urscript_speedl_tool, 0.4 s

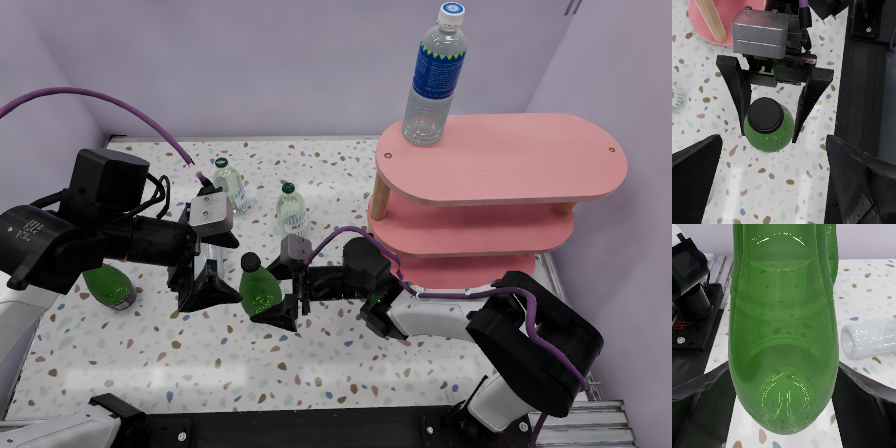R -123 653 279, -100 2 -5, -5 2 100, 68. L -138 530 269, 83 54 14, 20 -5 -98, 86. Camera 838, 1 84 55, 100 -2 0

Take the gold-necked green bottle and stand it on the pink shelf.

speedl(in_tool([0.000, 0.001, -0.001, 0.00, 0.00, 0.00]), a=5) # right
rq_move(177) # right
speedl(in_tool([0.025, -0.040, -0.068, 0.20, 0.07, 0.01]), a=5) # left
rq_move(1) # left
